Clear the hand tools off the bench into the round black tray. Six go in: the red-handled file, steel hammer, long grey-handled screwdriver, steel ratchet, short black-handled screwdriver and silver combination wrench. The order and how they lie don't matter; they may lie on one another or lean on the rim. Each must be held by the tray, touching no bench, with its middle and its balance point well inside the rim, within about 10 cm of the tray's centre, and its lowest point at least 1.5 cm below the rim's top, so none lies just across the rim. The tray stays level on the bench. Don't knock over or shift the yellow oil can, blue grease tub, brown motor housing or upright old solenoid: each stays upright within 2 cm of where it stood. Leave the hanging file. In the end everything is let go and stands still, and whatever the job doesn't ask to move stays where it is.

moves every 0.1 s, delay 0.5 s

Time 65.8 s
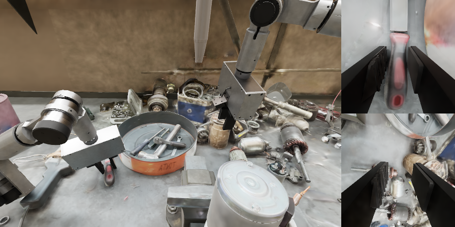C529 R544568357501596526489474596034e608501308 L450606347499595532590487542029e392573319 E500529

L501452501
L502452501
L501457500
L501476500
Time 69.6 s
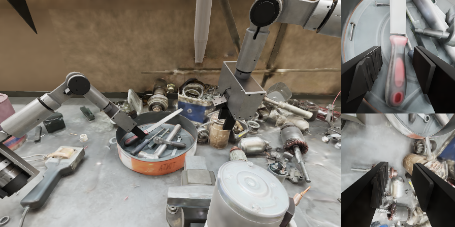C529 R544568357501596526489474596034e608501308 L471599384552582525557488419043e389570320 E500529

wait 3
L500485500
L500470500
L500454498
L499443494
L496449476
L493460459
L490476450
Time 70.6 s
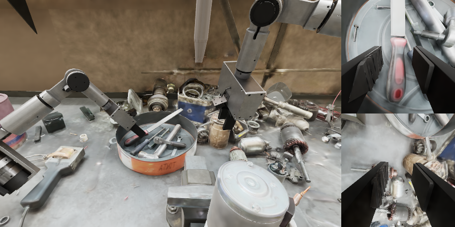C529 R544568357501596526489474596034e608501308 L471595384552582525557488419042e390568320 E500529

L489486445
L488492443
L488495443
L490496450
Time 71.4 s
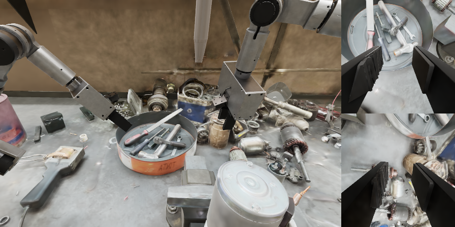C529 R544568357501596526489474596034e608501308 L466568352552581525557488419042e383560320 E500529

hold
hold
hold
hold
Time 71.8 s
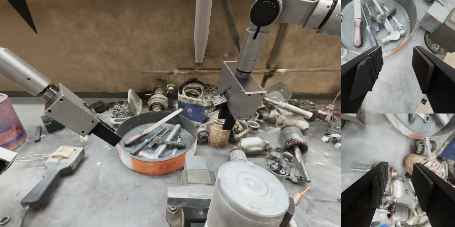C529 R544568357501596526489474596034e608501308 L463567337553581525557488418042e379560320 E500529

hold
hold
hold
hold
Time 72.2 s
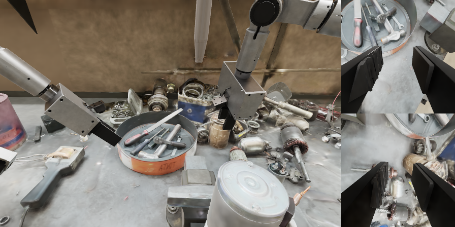C529 R544568357501596526489474596034e608501308 L463567337553581525557488419042e379560320 E500529

hold
hold
hold
hold
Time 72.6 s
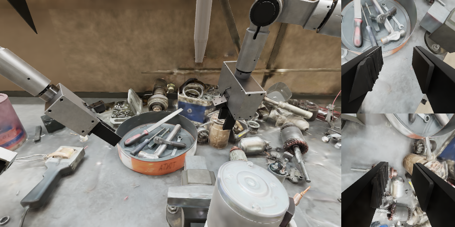C529 R544568357501596526489474596034e608501308 L463567337553581525557488419042e379560320 E500529

done
